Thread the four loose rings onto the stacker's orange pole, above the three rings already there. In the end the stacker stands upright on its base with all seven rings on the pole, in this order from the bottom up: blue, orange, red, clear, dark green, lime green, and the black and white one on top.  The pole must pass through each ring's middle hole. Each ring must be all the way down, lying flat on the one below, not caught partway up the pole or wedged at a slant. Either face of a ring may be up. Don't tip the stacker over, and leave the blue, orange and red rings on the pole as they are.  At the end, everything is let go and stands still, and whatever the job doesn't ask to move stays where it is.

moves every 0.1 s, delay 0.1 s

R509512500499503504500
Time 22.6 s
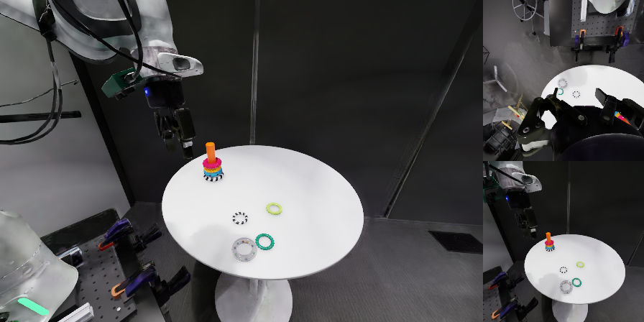C529 R465550344513597481433523571088e362458289

R517524499499507507500
R526534499499510510500
R526528502499509509500
R530529504499510510500
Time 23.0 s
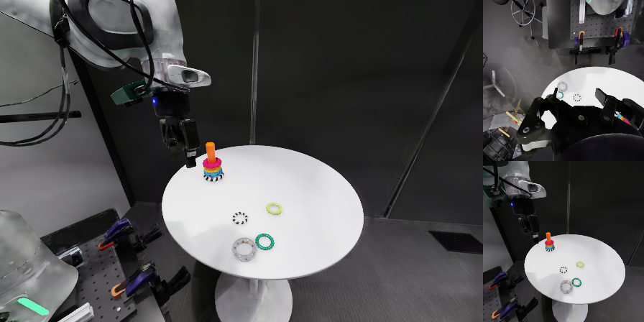C529 R468558342505597478436520574088e369456293

R532531506499511510500
R535534506500512511500
R529526506500510509500
R531528505500510509500
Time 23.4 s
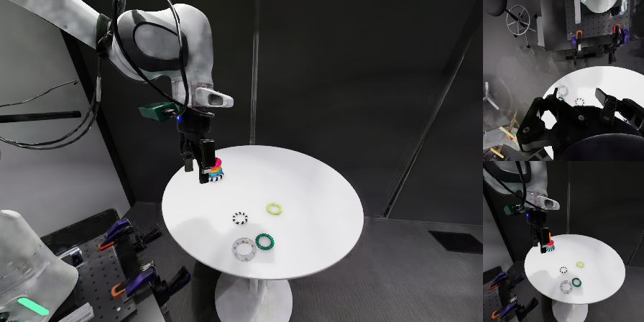C529 R475567342493597477441515579088e383454302

R532530506499511510500
R534534505499512511500
R528526504499510509500
R529528503499510510500
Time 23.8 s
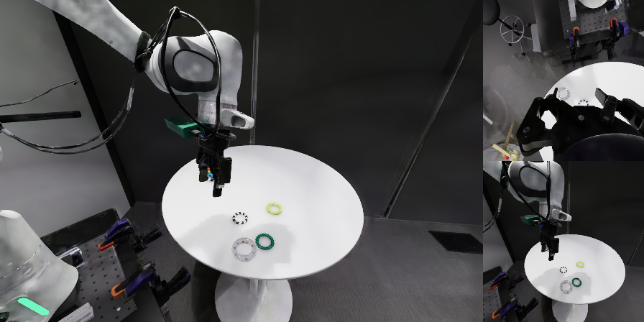C529 R482576342483596477447511584088e397456310

R529529504499511511500
R531531503499512513500
R526524503499509510500
R528527503499509511500
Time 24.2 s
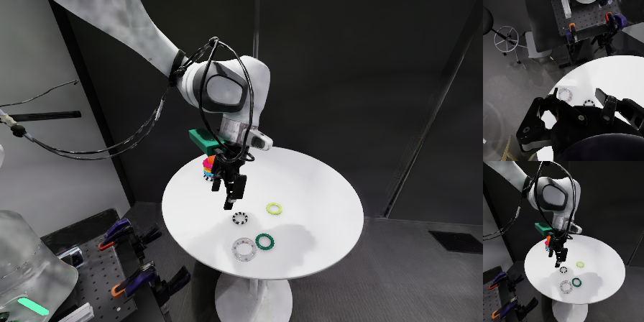C529 R489586342472594478455507589088e411461317

R529529503499509512500
R532532503499510513500
R527525503499508511500
R529528503499508511500
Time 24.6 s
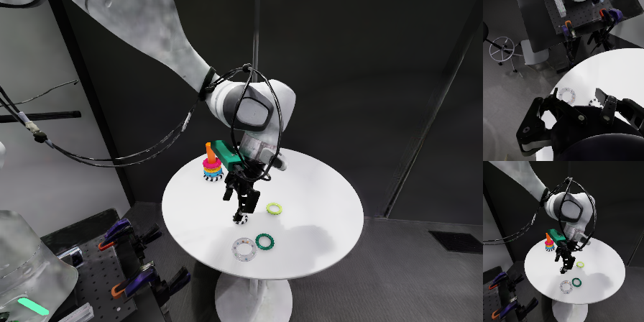C529 R494593342463590479462505592088e423468322

R530529504500508511500
R533532504500510512500
R528525503500508510500
R528529503500508510500
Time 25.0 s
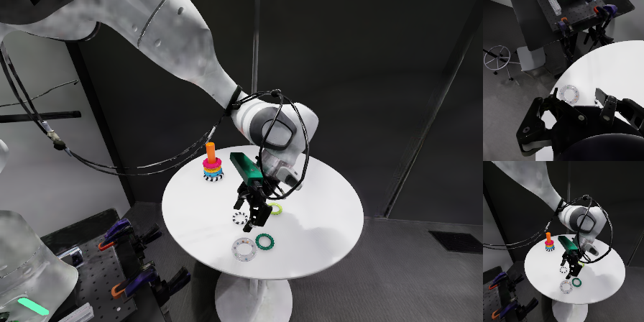C529 R500602341452586482469503595088e436478326

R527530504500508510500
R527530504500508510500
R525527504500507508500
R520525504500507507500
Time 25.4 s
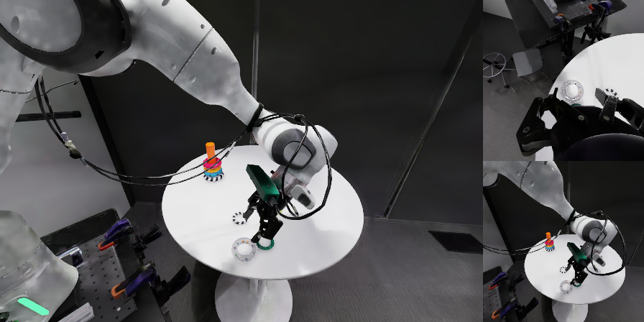C529 R507613341443581485476501597088e447492328

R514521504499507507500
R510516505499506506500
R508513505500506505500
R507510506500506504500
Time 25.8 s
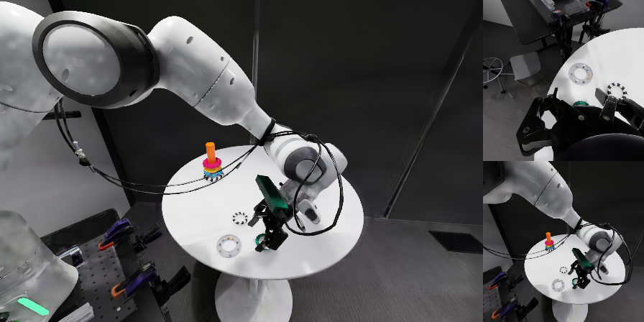C529 R509619340439578486479501598088e452501328

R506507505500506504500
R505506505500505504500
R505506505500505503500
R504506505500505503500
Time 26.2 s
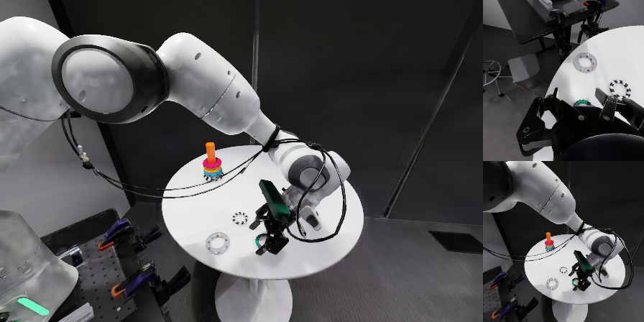C529 R510622340436576487482501598088e454506328

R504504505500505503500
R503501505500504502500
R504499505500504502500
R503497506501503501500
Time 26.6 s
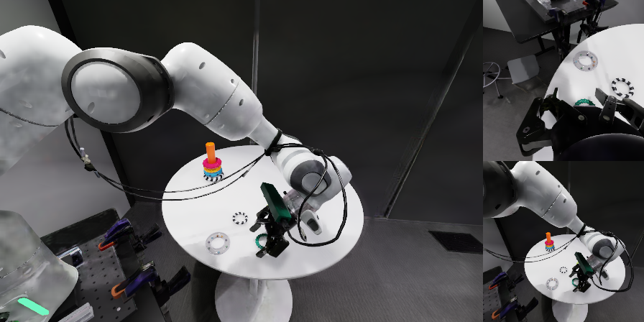C529 R510624340435575488483501599088e456509328

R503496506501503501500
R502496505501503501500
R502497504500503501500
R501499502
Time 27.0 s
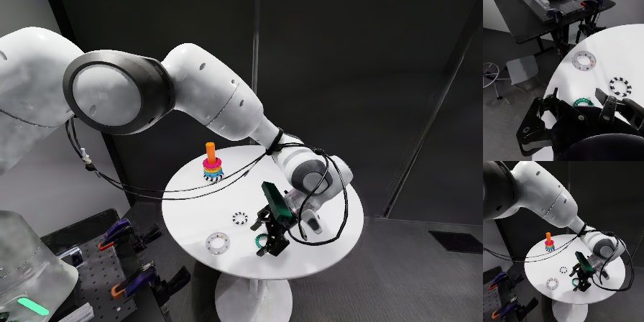C529 R510624341434575489484501599088e456510327

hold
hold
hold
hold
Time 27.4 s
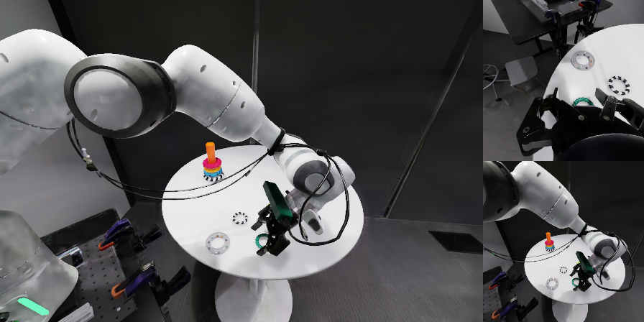C529 R511624341434574490486501599088e456510327

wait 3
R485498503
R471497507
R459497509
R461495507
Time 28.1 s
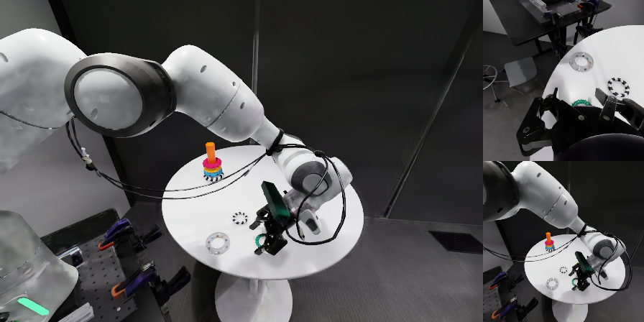C529 R507624343432573490486500599088e455509328

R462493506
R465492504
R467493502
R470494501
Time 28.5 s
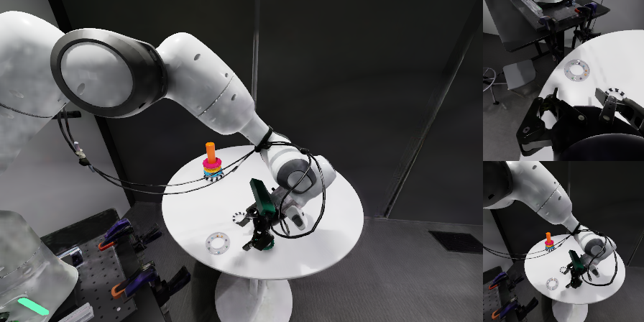C529 R499624346432573490486501599088e453503329

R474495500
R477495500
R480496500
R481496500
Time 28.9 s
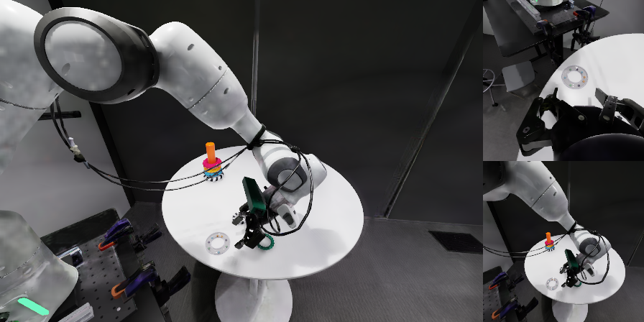C529 R494623347432573490486501599088e450498330

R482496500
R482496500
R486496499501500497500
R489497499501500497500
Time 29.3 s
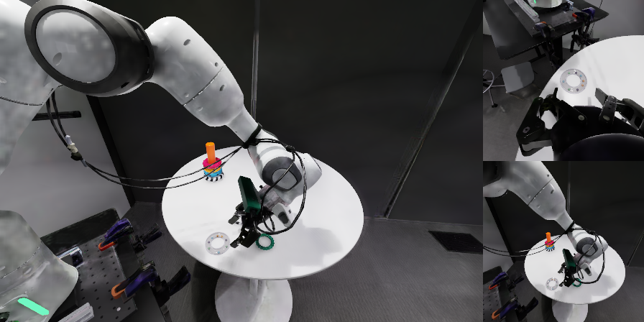C529 R491623347432573490486501599087e449496330

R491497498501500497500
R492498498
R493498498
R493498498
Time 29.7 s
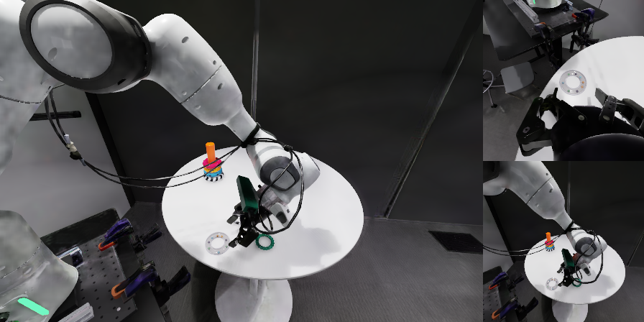C529 R490623347433573490486500599087e448495330

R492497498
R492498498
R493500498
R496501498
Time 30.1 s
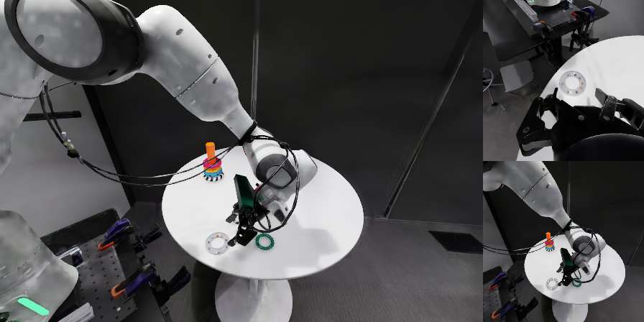C529 R488622347434575491486500599087e446492329

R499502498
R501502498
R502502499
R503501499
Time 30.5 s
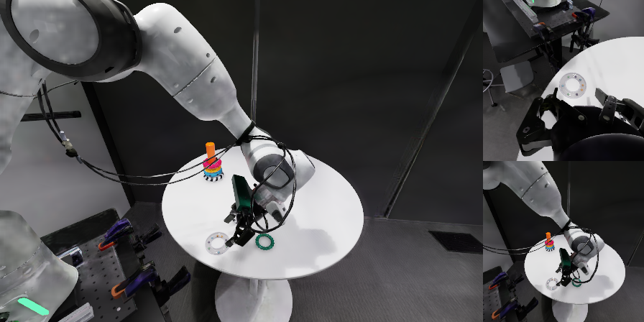C529 R487622347434575491486500599087e446491329

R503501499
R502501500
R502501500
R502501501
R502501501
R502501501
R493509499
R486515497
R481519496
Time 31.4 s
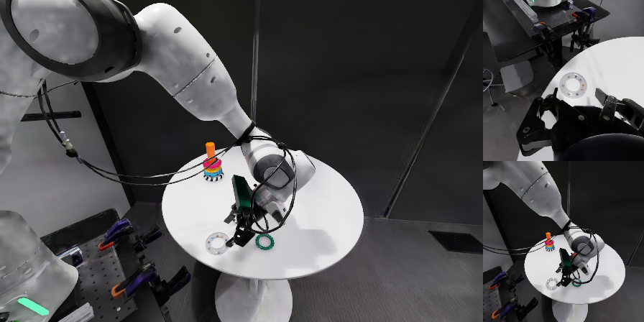C529 R487622347434575491486500599087e446492329

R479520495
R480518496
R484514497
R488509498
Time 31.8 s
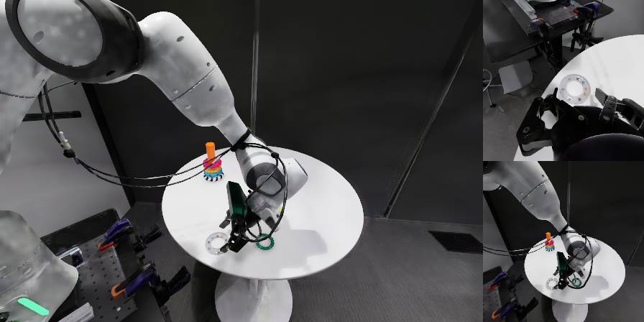C529 R482628346434574490486500599087e446492330

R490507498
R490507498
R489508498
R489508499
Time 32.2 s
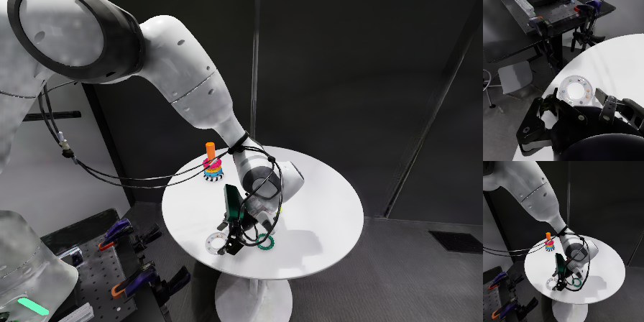C529 R481630345434574490486500599087e446492330

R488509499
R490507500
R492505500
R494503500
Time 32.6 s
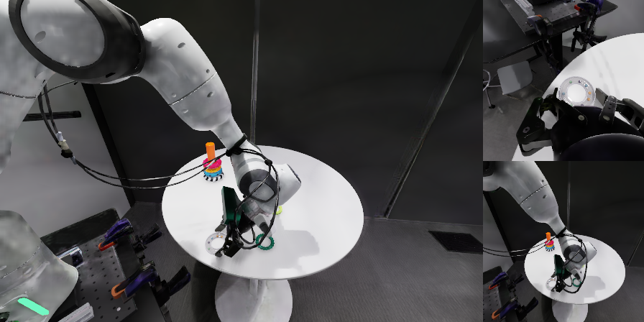C529 R479632345434574490486500599087e446492331

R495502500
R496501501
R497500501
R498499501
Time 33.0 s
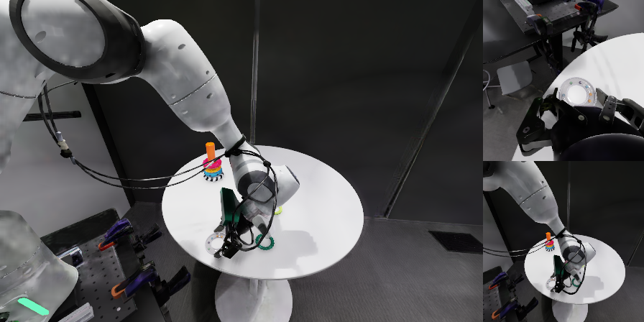C529 R478633345434574490486500599087e446492331

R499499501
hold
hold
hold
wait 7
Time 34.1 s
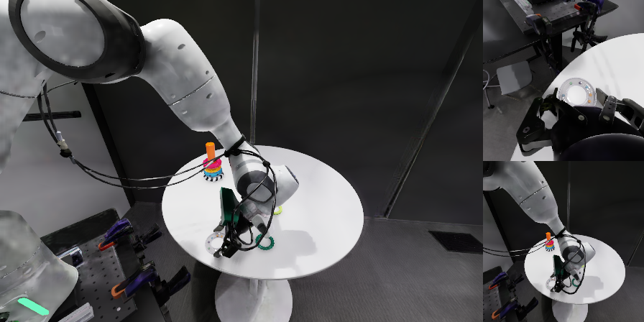C529 R478633345434575491486500599087e446492331

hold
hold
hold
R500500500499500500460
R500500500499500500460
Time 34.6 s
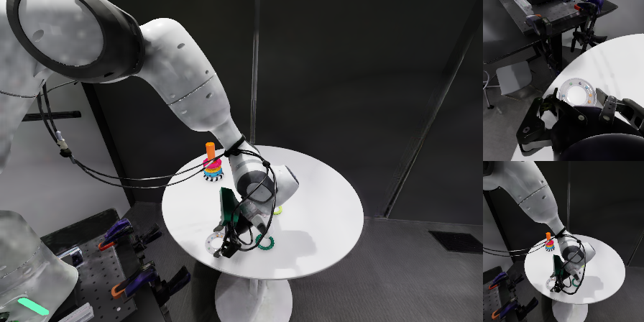C529 R478632345434574491486500599087e446492330

R500500500499500500460
R500500500499500500460
R500500500499500500460
hold
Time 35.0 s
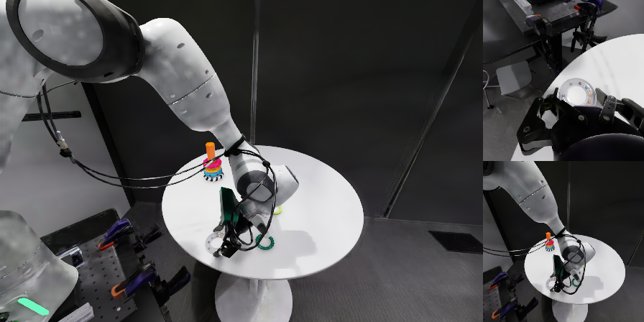C529 R478632345434575491486500599086e445491330

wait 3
R500497499
R500493499
R499473505499502500490
R498452510499504500490
R494442528500506500490
R490439544500507500490
R486445557500507501490
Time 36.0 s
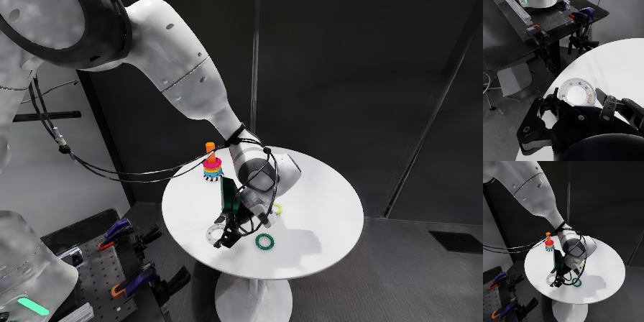C529 R479620351434575494491500600086e441486330

R483453563500507501490
R483459564500508502490
R486461564500508502490
R489460564500509502490
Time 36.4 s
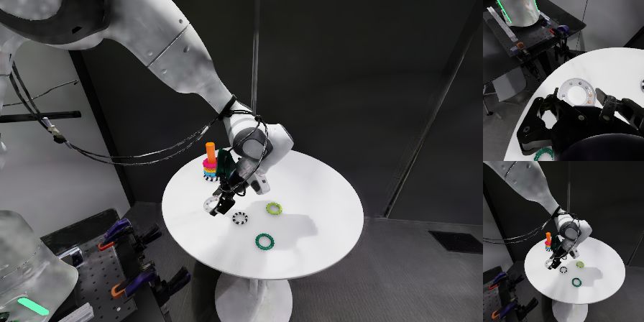C529 R474608368434576497496500600086e435480331

R492459564500509502490
R493458565500509502490
R493458565500508502490
R493459566500508502490
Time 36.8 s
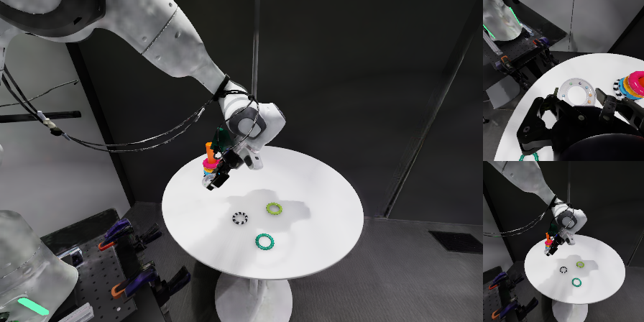C529 R471596387435576503505500600086e431477334

R492459566500508502490
R494464560500508502490
R495468553500507502490
R496471547500506503490
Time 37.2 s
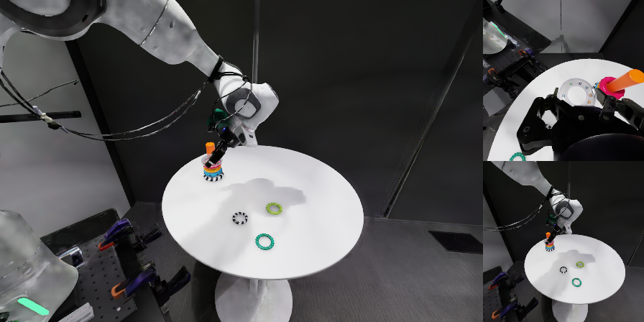C529 R468585406436576508512500599086e428477336

R498479533500504503490
R499484534500504503490
R498487539500505503490
R497487547500505503490
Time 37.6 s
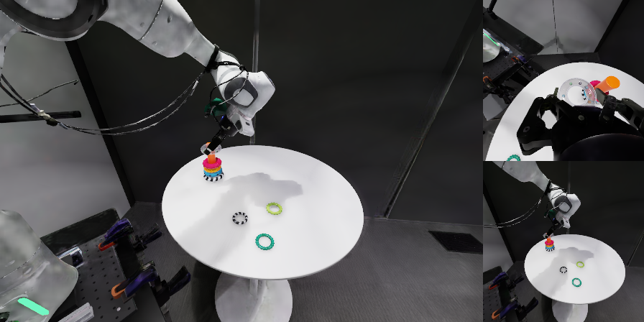C529 R466578418436576511517500598086e427477339

R498492538500504503490
R498497541500504503490
R498502545500505503490
R499504549501505503490
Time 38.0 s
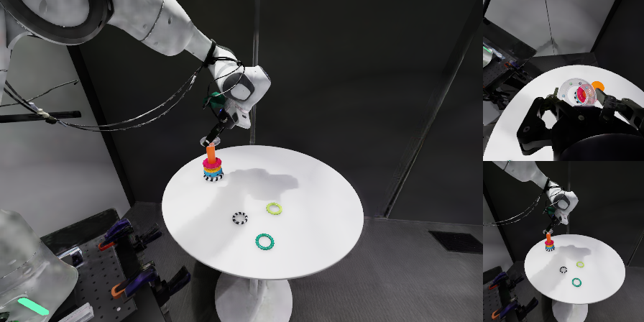C529 R464575427437576513521500598086e427479341

R501506542501504503490
R502509539501504502490
R504511535501504502490
R504511533501504502490
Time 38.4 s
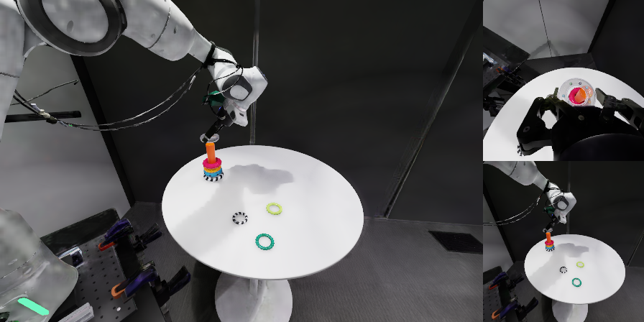C529 R462576437436575515524501597086e428482345

R504511530501503501490
R504510527501503501490
R504508524501503501490
R504507522501503502490
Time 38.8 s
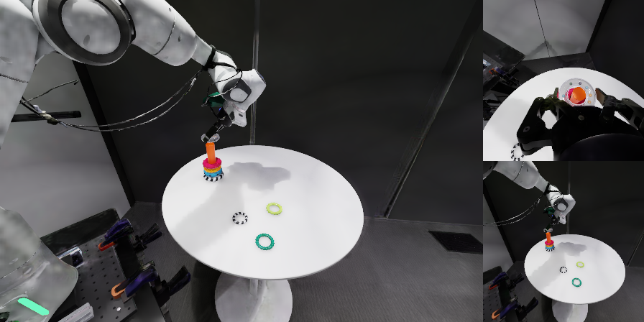C529 R461578442437576516526501597086e429485348

R504506521501502502490
R504507520
R503507520501502501490
R503507517
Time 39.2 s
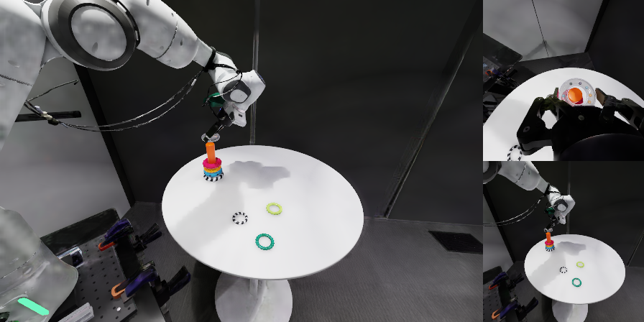C529 R461579446437575517527501596086e429487349

R503505515
R504504512
R505504511
R505504510
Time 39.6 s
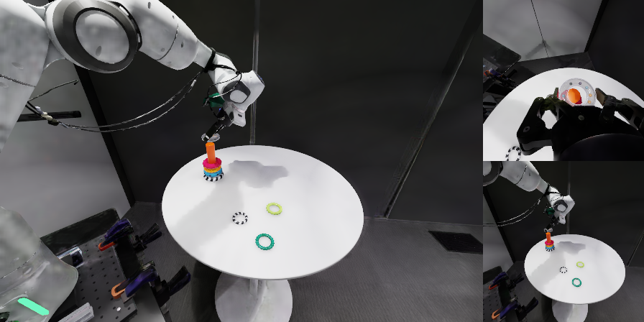C529 R461579447437576517527501596086e430488350

R504504510
R504505509
R502504506
R501502503
